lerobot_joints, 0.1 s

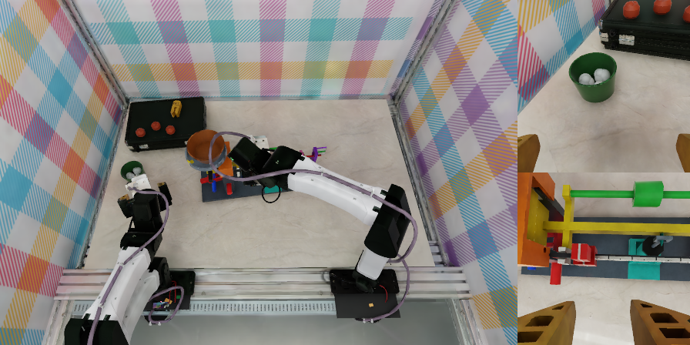R joints 58 99 93 -57 21 43, 274 15 205, 52 16 -84, 19 -98 -7, 36. L joints -3 37 11 -2 -28 -9, 257 371 118, 80 43 -43, 43 -90 -10, 90. Camera -163 1 960, 50 1 -87, -1 -100 -1
{"right_j1.pos": 57.5, "right_j2.pos": 98.9, "right_j3.pos": 92.6, "right_j4.pos": -56.7, "right_j5.pos": 20.6, "right_j6.pos": 42.7, "right_grip.pos": 38, "left_j1.pos": -3.4, "left_j2.pos": 37.0, "left_j3.pos": 11.0, "left_j4.pos": -2.1, "left_j5.pos": -28.3, "left_j6.pos": -8.7, "left_grip.pos": 97}

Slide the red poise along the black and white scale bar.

{"right_j1.pos": 58.4, "right_j2.pos": 104.4, "right_j3.pos": 98.6, "right_j4.pos": -58.3, "right_j5.pos": 25.3, "right_j6.pos": 45.5, "right_grip.pos": 38, "left_j1.pos": 12.4, "left_j2.pos": 46.4, "left_j3.pos": 9.5, "left_j4.pos": 15.3, "left_j5.pos": -11.2, "left_j6.pos": -1.7, "left_grip.pos": 97}
